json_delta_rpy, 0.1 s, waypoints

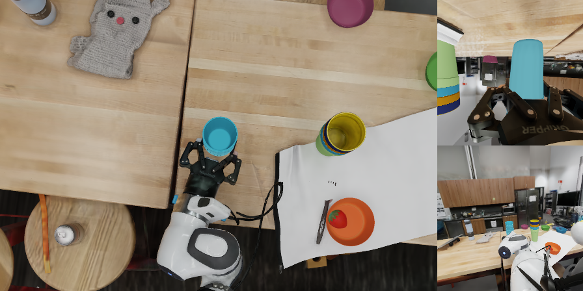R 500 273 117, 90 -33 -27, 34 94 -1, 68. Camera 326 280 1611, 10 0 -99, 0 -100 0

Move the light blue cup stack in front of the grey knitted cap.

{"arm": {"position": {"x": 2.0, "y": 2.2, "z": -0.2}, "rotation": {"roll": 0.2, "pitch": 0.1, "yaw": -0.1}, "grip": 0.32}}
